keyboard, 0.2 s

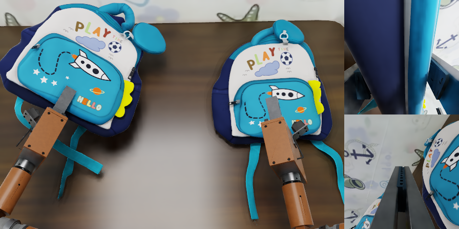R 212 774 334, -9 12 99, 42 90 -7, 0. L -226 773 345, 31 20 93, 47 -88 3, 46. Camera 957, 0 93 37, 100 0 0

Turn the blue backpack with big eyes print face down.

L> f1 x46
